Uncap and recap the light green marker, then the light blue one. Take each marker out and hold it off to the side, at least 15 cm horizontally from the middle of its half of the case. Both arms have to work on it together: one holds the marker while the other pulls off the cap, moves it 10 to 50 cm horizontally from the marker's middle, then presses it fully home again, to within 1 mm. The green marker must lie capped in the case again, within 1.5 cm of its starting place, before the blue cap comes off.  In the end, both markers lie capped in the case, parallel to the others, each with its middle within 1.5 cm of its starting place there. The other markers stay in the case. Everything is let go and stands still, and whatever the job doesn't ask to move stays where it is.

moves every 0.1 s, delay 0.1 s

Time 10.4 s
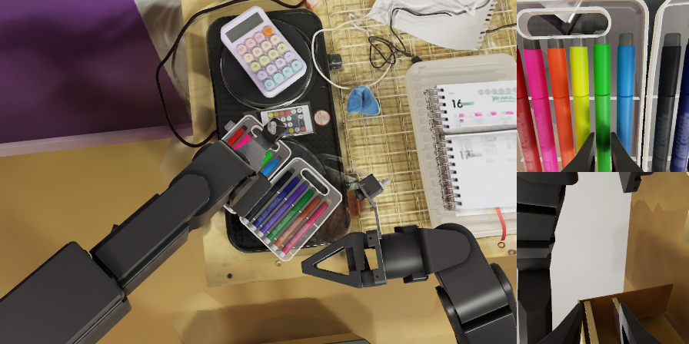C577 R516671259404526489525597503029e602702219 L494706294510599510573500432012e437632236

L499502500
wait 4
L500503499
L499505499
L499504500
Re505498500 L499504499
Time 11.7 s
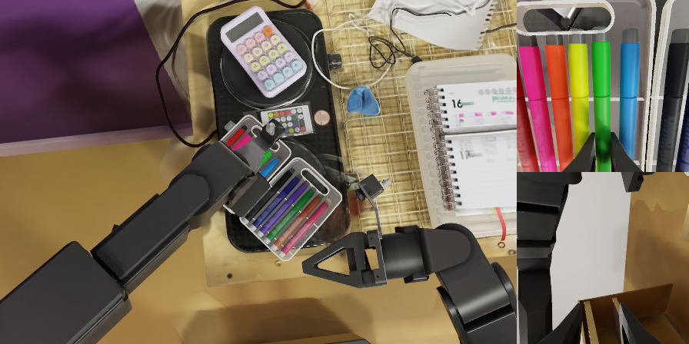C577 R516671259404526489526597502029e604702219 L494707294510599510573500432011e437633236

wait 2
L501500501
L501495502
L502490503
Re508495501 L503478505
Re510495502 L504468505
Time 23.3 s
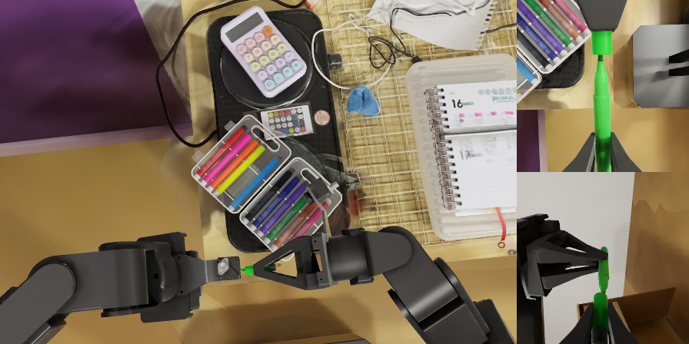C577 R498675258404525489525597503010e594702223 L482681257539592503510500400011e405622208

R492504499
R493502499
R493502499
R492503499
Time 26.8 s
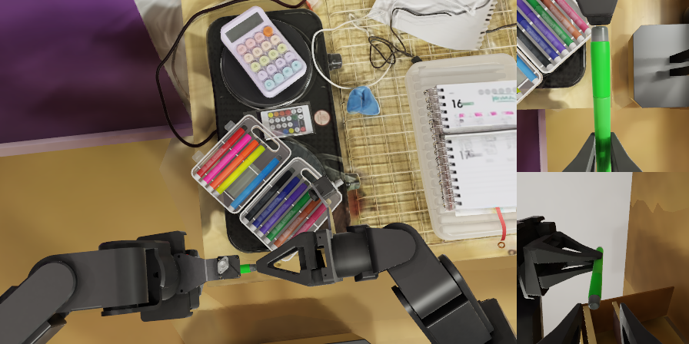C577 R503674258404526487526597502030e598701222 L481681258538593504513500401011e406622209

R536487499 L505505512498493503500
R536490499 L505510520498489504500
R533491495 L504514529497483506500
R523494495 L506515532496482507500
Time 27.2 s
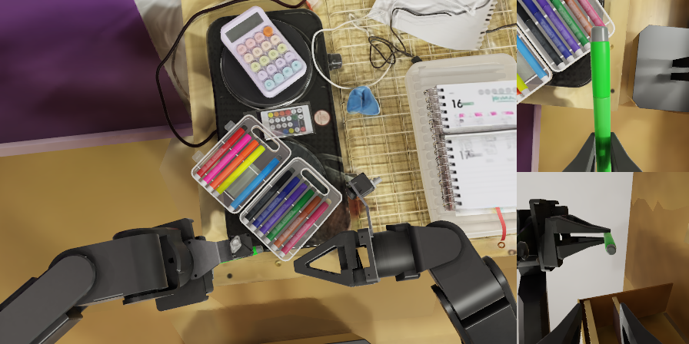C577 R516671258404526488525597503030e606699220 L484684264531595507528498404011e410622214

R511497497 L507514531497483507500
R502497496 L505515532497482507500
R500497496 L504516531496482507500
R500497496 L505518531496482508500
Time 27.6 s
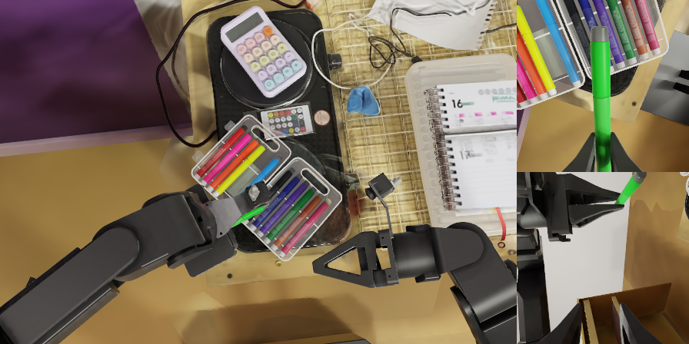C577 R519670259404526489526597503030e609699219 L488688275520598509550498414011e419622223

R500497496e506497499 L505518531496482508500
R500497496e507497500 L502512520497489504500
R502501499 L500512518498491503500
L497514519498489504500
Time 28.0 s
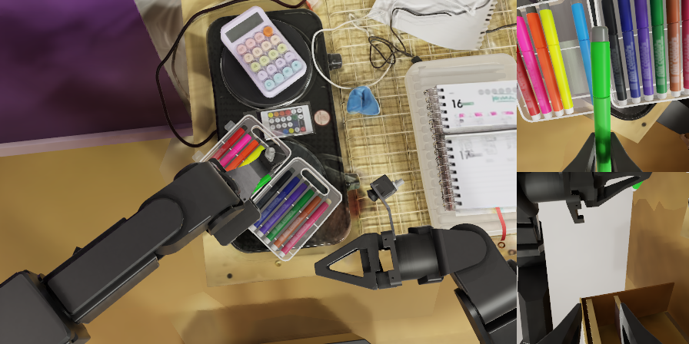C577 R520670258404525488525597502030e610698219 L491692283512599508563499422011e428623230

R498500498 L501516520498489504500
R498500498 L503511511498494502500e517496510
L498510508499497501500e511494506
L492510510501498503500
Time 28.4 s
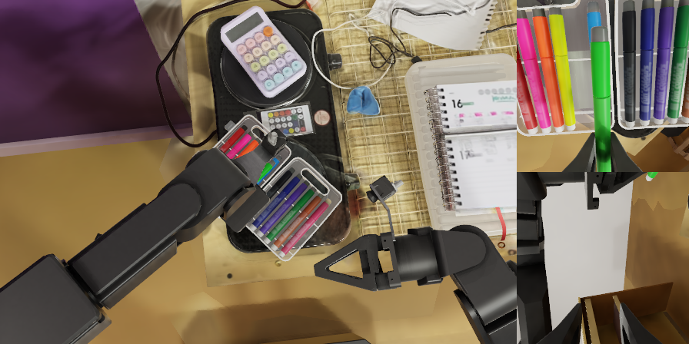C577 R519670258404525488525597503030e610698219 L492699286508600504570497429011e433625233

L496504513502497502500
L499504511
L500506509
L497507509
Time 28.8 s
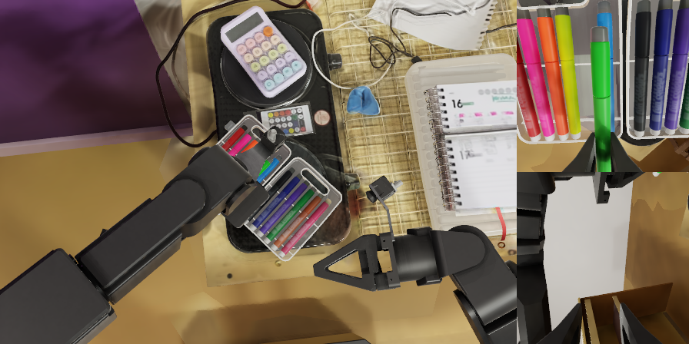C577 R519670258404525489525597503030e611698219 L493699289507600506571499429011e436624234

L497508509
L497509507e507499504
L497507504e506498503
L495503503
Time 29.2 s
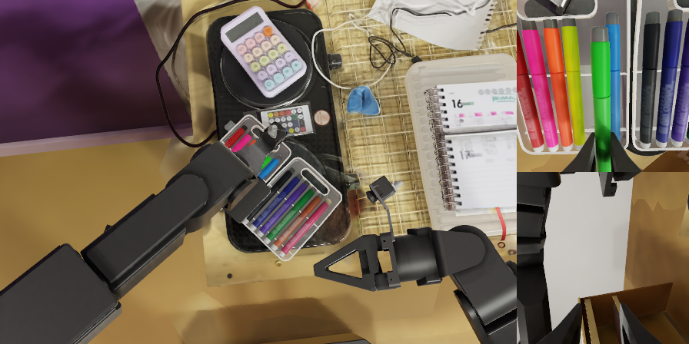C577 R519670258404525488525597503030e611698219 L493702289507600505571499430011e437625235

L496499505
L497499505
L497499505
L498499504
L499499503
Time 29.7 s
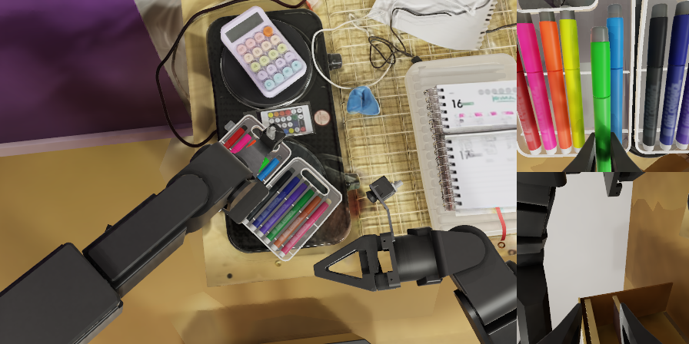C577 R519670258404525488525597503030e611698219 L492702290506600506572499430011e438625235

L500499502
hold
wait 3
L501502502498499501500
L501504503497499503500
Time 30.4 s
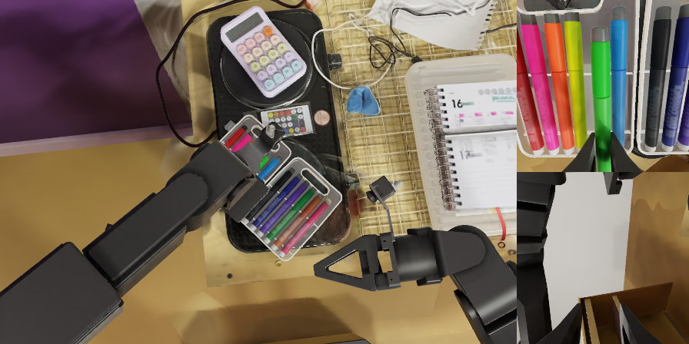C577 R519670258404525488525597503030e611698219 L492702291506600506572500431011e438625236

L502505503498500502500
L501507501
L499509500
L499508499
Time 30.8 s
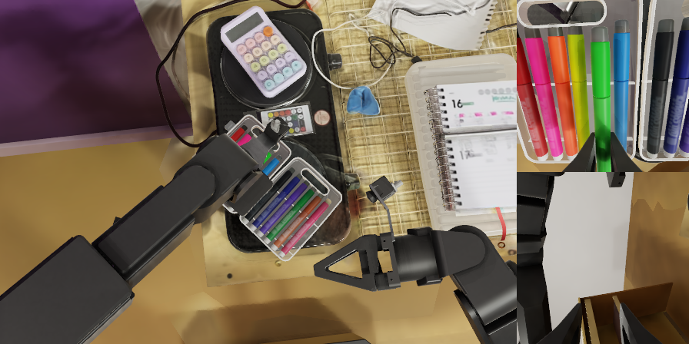C577 R519670258404525488525597503030e611698219 L493702293504600505572501431011e441625237

L500506498e504499502
L500505497
L499505497
hold
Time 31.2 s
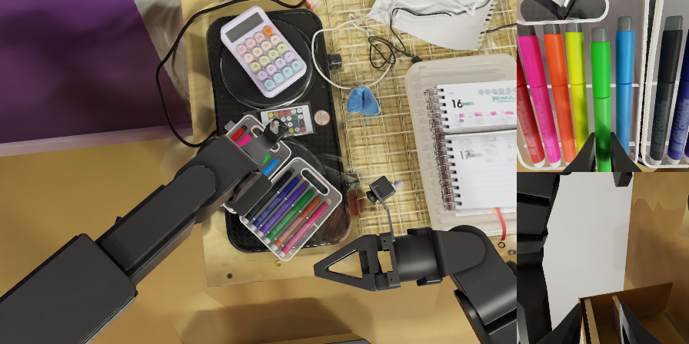C577 R519670258404525488525597503030e611698219 L493705292504600504572500430011e442625237

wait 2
L500503499499499500500
L501505500
L502506501
L502507501
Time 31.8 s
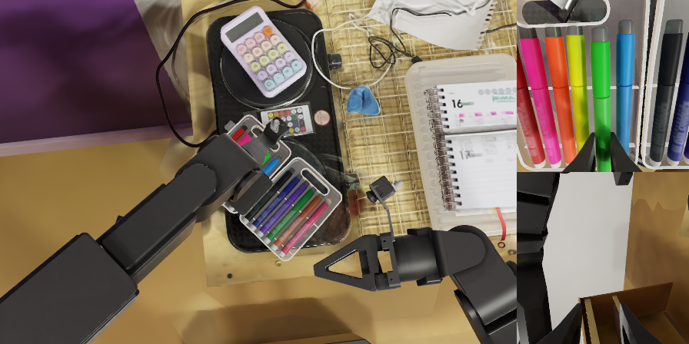C577 R519670258404525488525597503030e611698219 L493704293504600504572500431011e442625238

L500509500
L499511499
L499512498
L500509497
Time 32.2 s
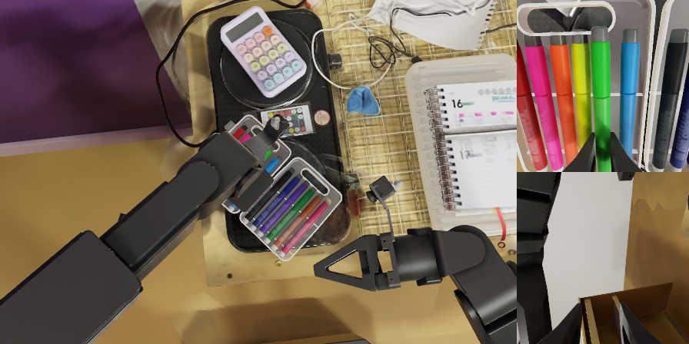C577 R519670258404525488525597503030e611698219 L494706294504600505573500431011e443625238

L500506498
L500505498
L500505498
L500505498
L500504498
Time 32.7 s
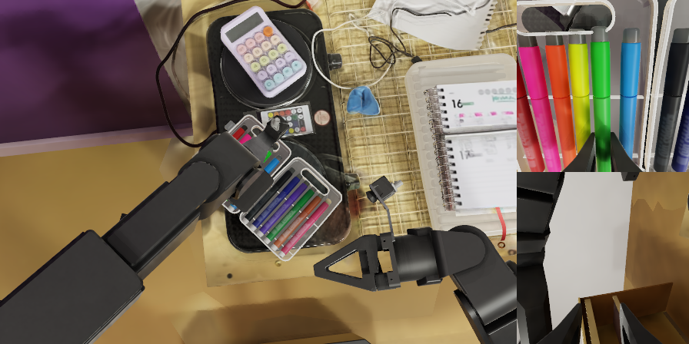C577 R519670258404525488525597503030e611698219 L494707293504600504573500431011e443626238

L499503499
L499503499
L500502499
L500502498
L500502499
L500502498
L500502499
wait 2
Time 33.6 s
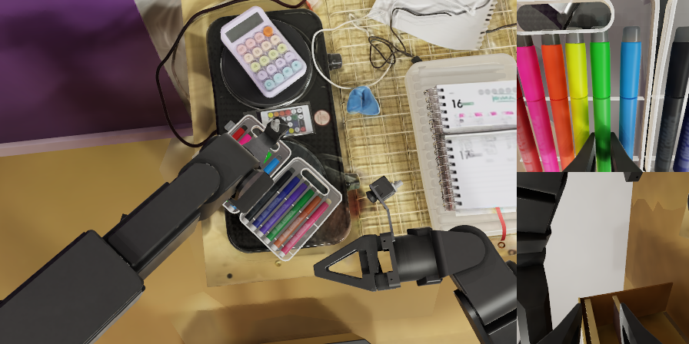C577 R519670258404525488525597503030e611698219 L494707293504600504573500431011e443627238

hold
L500500500500499500504
L499499500
L500498501
L499496502
L499493503
L499490505
L499482506
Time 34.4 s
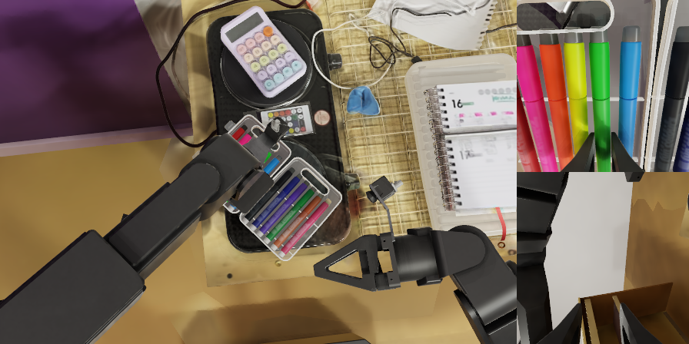C577 R519670258404525488525597503030e611698219 L494707293504600504573500431013e444626238

L500475507
L502470506505500496500
L502464505509500493500
L500469493507501494500
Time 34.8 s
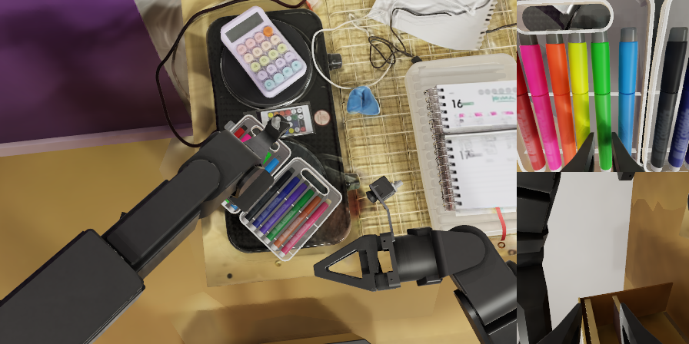C577 R519670258404525488525597503030e611698219 L495702294506600506573499431013e442625237

L497477484503501497500
L500488481
L503493483
L500494487
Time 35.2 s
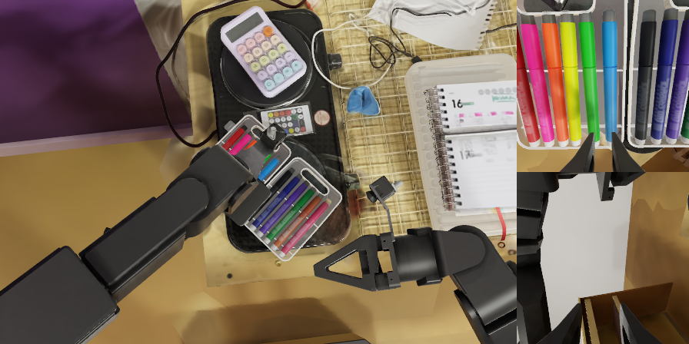C577 R519670258404525488525597503030e611698219 L494700287508599507573499431013e437622235

L499496496
L500498502
L501500505
L501500506
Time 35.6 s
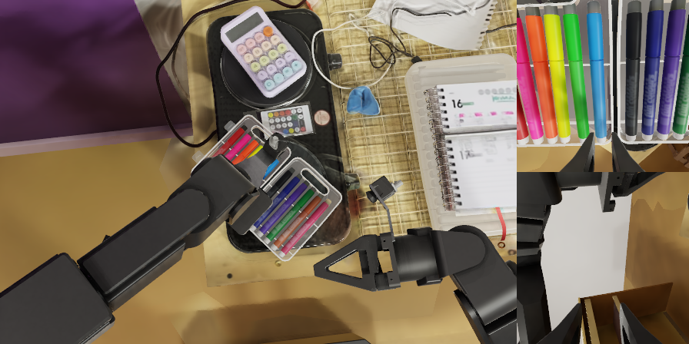C577 R519670258404525488525597503030e611698219 L494700286509599508572499431013e436623234

L501502507
L502502507
L501501507
L500498505
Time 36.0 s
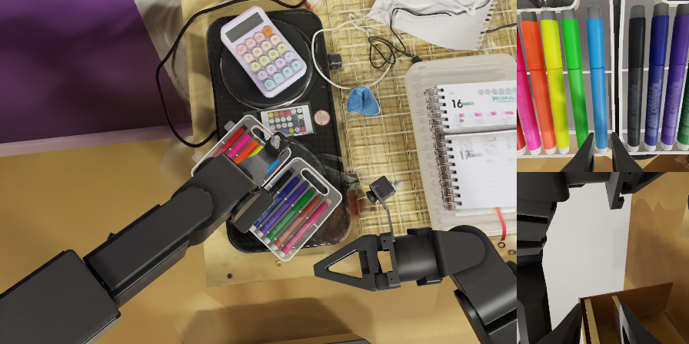C577 R519670258404525488525597503030e611698219 L495703287509599508572499431013e437624235

L499496504
L500495504
L500494504
L500494504
L500495504
L499495504
L500497503
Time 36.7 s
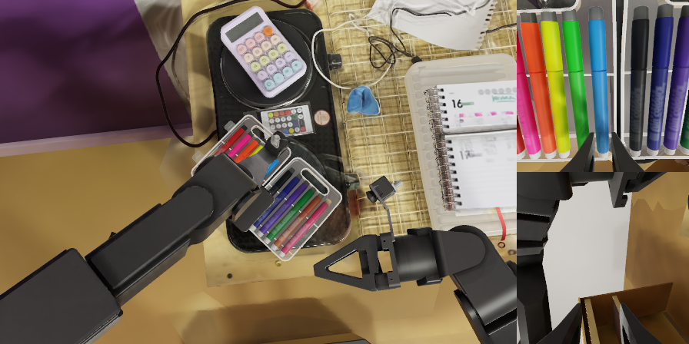C577 R519670258404525488525597503030e611698219 L495703288509599508572499431013e437624235

L500498501
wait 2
L502502500500499500500
L504504500500498500500
L504505500
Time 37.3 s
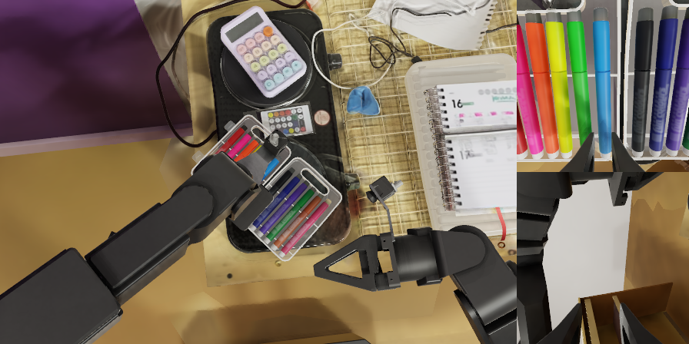C577 R519670258404525488525597503030e611698219 L495703288509599509573500432013e437624235

L504505500
L501505500
L500504500
L500504499
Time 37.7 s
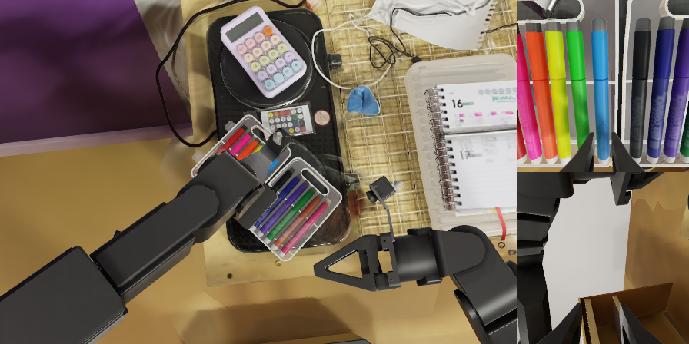C577 R519670258404525488525597503030e611698219 L496704289509599510573500432013e438624236

L500503499
L500503499
L500503499
L500502499
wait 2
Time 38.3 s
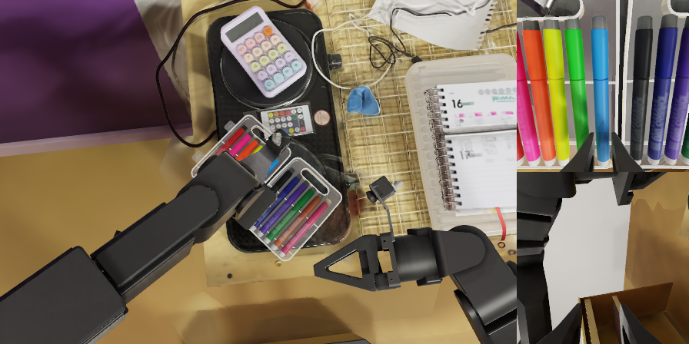C577 R519670258404525488525597503030e611698219 L496704289509599509573500432013e438625236

hold
L501502501
L501503503
L501505504
L500505504
L500506503
L501507503
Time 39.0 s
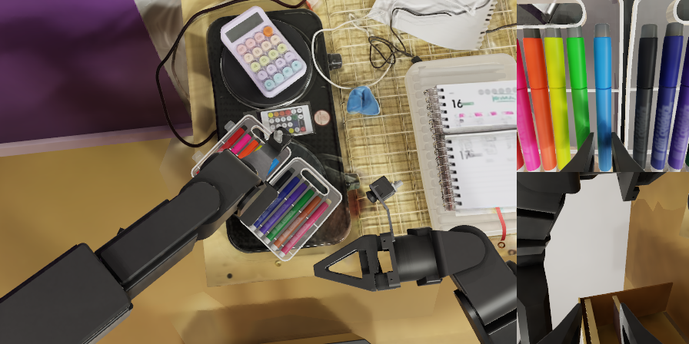C577 R519670258404525488525597503030e611698219 L496706290509599510574500432013e440626237

L501504502
L500502501
hold
hold
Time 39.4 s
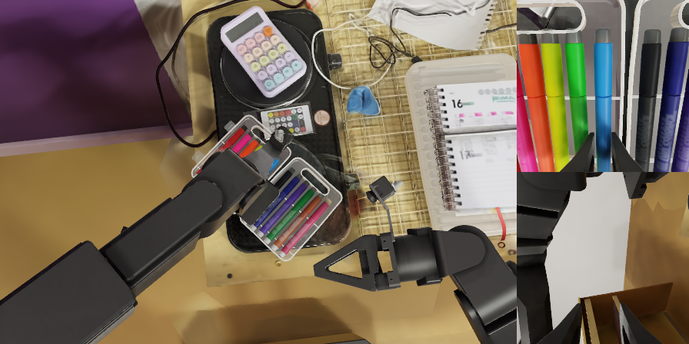C577 R519670258404525488525597503030e611698219 L497707291509599510574500432013e440627237

hold
L499501500500500500494
L499500500500500500494
hold
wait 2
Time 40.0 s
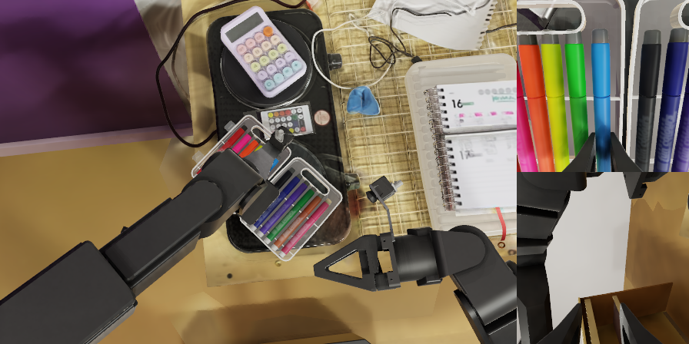C577 R519670258404525488525597503030e611698219 L497707291509599510574500432011e440627237

L499500501500500500504
hold
L500496503
L501492504
L504481506
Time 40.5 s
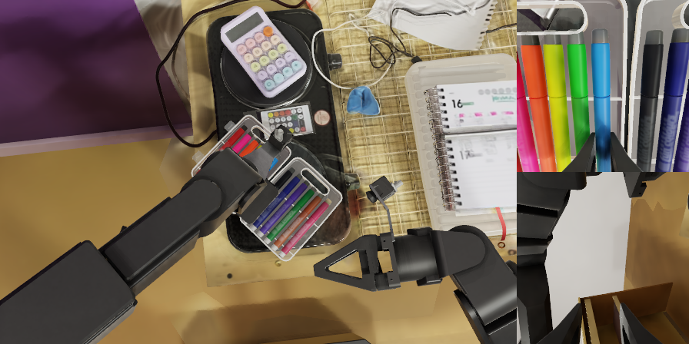C577 R519670258404525488525597503030e611698219 L497707291509599509573500432011e440626237

L505471506
L504463504502502499500
L503457501503504498500
L498464487503510495500
